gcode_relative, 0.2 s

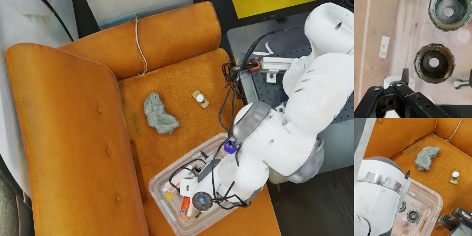R 383 221 65, -17 -23 -96, -46 88 -12, 76. Camera 516 240 1499, -5 -20 -98, -97 24 0

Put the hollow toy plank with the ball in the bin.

G91 G1 X7.2 Y-3.3 Z45.6 A0.1 B0.1 C-0.6 S75.9
